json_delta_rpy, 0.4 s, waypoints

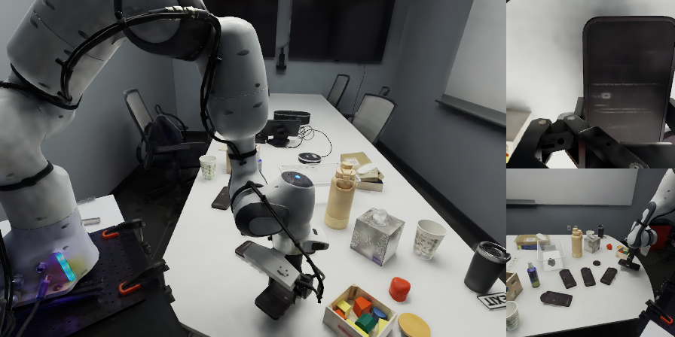R 451 -241 51, 0 1 -100, -24 97 1, 77. Camera 83 -608 653, 52 74 -43, 83 -56 3

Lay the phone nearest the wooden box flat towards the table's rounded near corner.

{"arm": {"position": {"x": -43.3, "y": -2.8, "z": -13.2}, "rotation": {"roll": -0.8, "pitch": 0.1, "yaw": -13.1}, "grip": 0.42}}
